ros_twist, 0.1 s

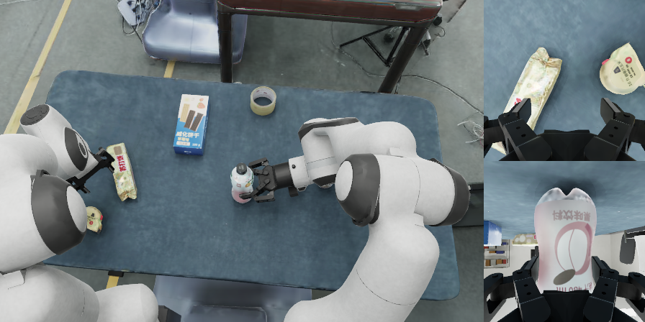R 426 -16 82, -20 94 -29, -98 -21 1, 60. L 395 411 109, -6 -14 -99, -76 65 -5, 82. Camera -22 -35 1162, 44 2 -90, 8 -100 1

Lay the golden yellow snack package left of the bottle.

right_twist: {linear: {x: 0.004, y: 0.005, z: 0.015}, angular: {x: 0.01, y: 0.04, z: -0.02}}
right_gripper: {position: 0.021}
left_twist: {linear: {x: 0.050, y: -0.028, z: -0.001}, angular: {x: 0.02, y: -0.08, z: -0.23}}
left_gripper: {position: 0.082}
